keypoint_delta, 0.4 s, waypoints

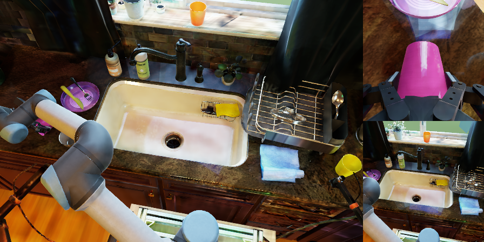R -630 1078 677, 27 89 38, 82 0 -58, 69. Camera 1118, 0 84 54, 100 0 0

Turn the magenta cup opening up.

R527448537480525404415526451
